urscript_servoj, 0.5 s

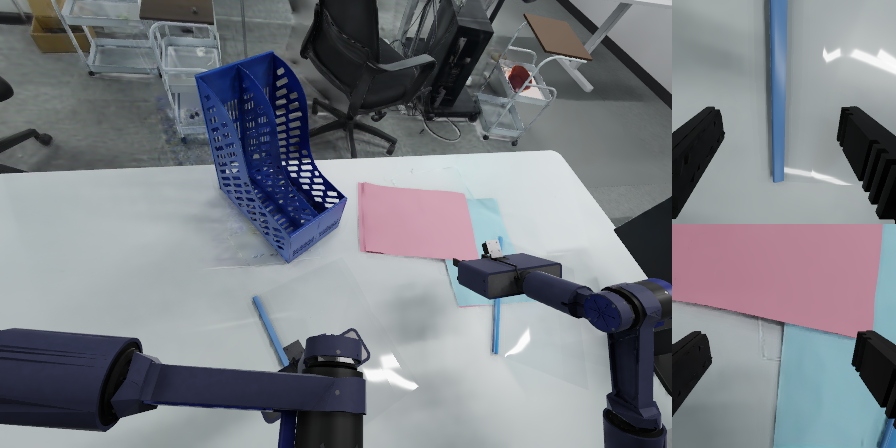R joints -87 68 130 -148 38 88 3, 461 -492 107, 61 -12 -78, -11 -99 7, 62. L joints -13 113 6 -86 -70 90 -124, 331 -89 89, 0 0 -100, 24 -97 0, 51. Base. Head -20 60. Camera 291 -22 671, 47 -30 -83, -29 -94 18
servoj([-1.5122, 1.1808, 2.2756, -2.5913, 0.6654, 1.5304, 0.0556]) # right
rq_move(61) # right
servoj([-0.2316, 1.9697, 0.1130, -1.4973, -1.2258, 1.5792, -2.1602]) # left
rq_move(97) # left
set_base([0.000, 0.000, 0.0000])
set_head([-0.3424, 1.0460])

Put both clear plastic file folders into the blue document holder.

servoj([-1.2413, 1.1210, 2.3957, -2.3931, 0.7242, 2.1264, 0.2028]) # right
rq_move(127) # right
rq_move(153) # left
set_base([0.000, 0.000, 0.0001])
set_head([-0.3401, 1.0443])
